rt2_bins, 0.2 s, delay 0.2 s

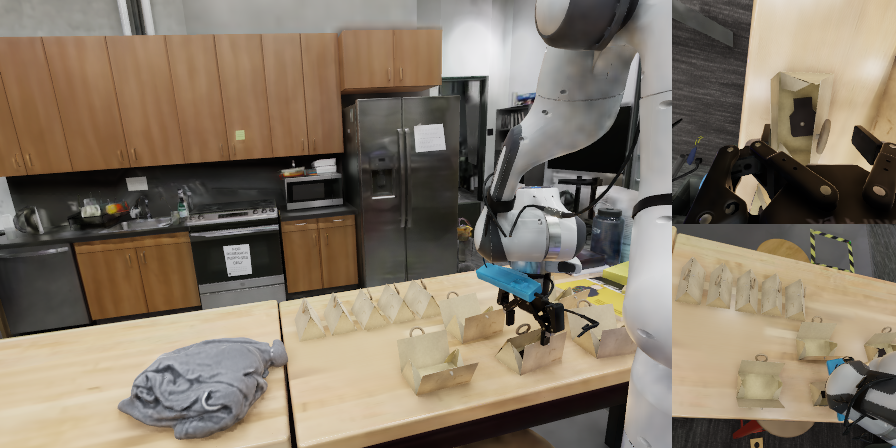R 369 -137 64, 0 0 -100, 99 12 0, 89. Camera -216 438 539, 94 -24 -25, -26 -96 -7

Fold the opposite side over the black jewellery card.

0 128 128 128 128 128 128 0
